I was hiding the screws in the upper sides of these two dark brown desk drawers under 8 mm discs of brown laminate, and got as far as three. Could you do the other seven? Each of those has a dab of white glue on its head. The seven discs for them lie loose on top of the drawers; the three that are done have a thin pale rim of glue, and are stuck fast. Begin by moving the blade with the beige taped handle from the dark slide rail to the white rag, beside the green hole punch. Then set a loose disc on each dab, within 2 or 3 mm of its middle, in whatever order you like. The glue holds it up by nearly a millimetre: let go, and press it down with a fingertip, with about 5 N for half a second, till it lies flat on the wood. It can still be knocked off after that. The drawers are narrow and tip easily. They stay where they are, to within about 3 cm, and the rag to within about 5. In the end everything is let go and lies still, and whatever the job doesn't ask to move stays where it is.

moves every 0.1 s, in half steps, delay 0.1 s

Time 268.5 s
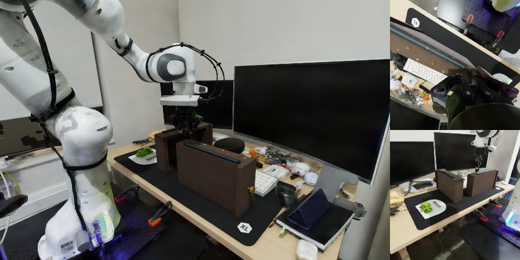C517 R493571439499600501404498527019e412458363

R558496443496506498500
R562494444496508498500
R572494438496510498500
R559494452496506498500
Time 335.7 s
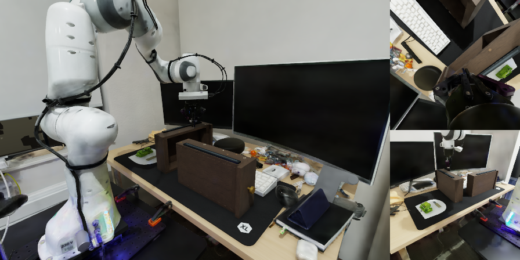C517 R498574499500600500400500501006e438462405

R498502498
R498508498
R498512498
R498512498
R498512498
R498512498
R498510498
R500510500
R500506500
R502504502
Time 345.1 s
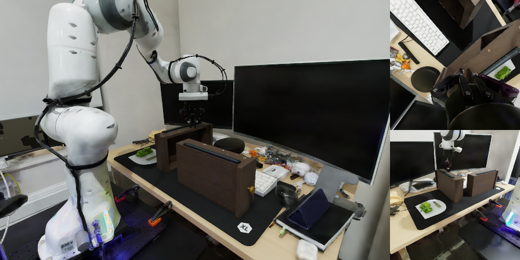C517 R497576499498600498400498500020e439462406

R505504512
R503502510
R503502508
R502502506
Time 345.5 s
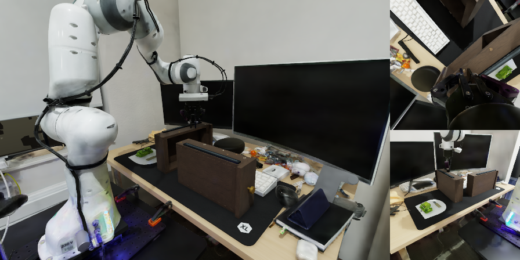C517 R497576500499600499400499500020e439463407

hold
hold
hold
hold
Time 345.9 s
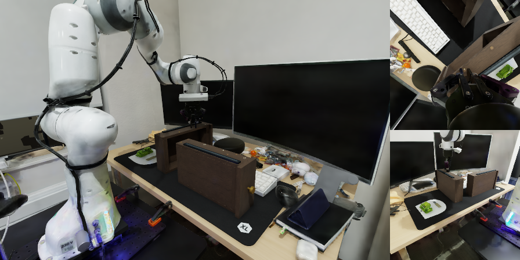C517 R498576501499600500400499501020e439463407

R498502500500500500480
R498502500500500500480
R498502498500500500484
R498502498500500500494
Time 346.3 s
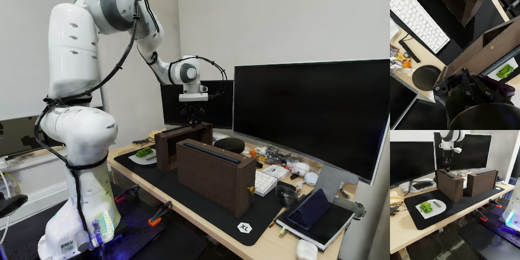C517 R498576501499600500400499501006e439463407

R498502498500500500494
R498502498500500500494
hold
R498502498
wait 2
R498490496
R498478496
R498476494
R500476492
R501478490
R503480490
R503480490
R502480492
R502480492
R504480492
R504480492
R504482492
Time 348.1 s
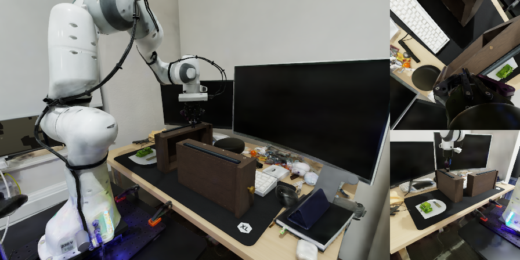C517 R497576501500600500400500501006e439462407

R502484492
R500490492
R498496494
hold
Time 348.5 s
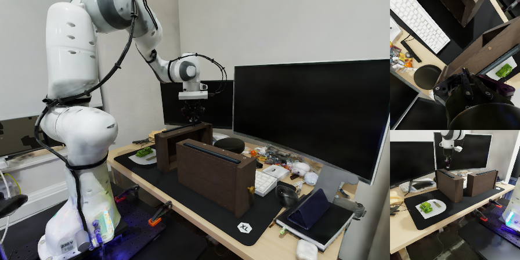C517 R498574500500600501400500501006e438462406

hold
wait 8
R502508502
R502514502
R502518502
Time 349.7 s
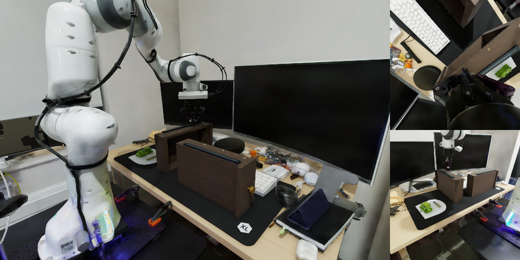C517 R497574500499600500400499501006e438462405

R502516504
R504510506
R504506506
R504504506
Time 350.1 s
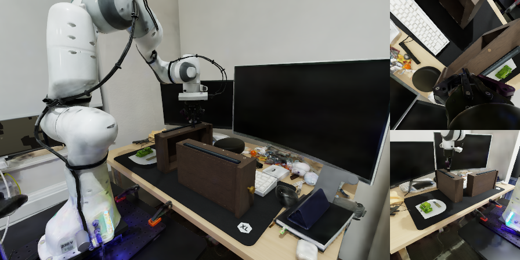C517 R497576499499600499400499501006e439462406

R504504506
R504504506
R503504508
R504504506
R502502504
hold
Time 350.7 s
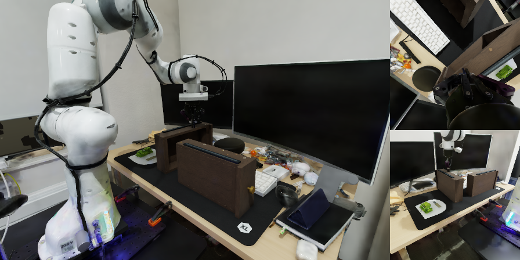C517 R498576500499600500400499501006e439462406

hold
hold
hold
R500494500500500500514
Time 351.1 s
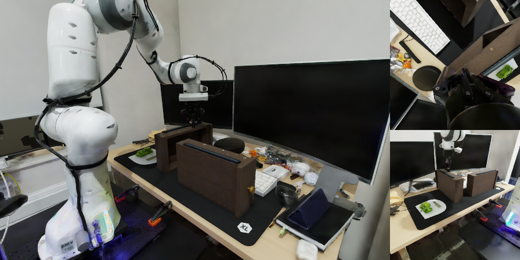C517 R498576500499600500400499501006e439462406

R500490500500500500509
R500490500500500500508
R498490500
R498490500
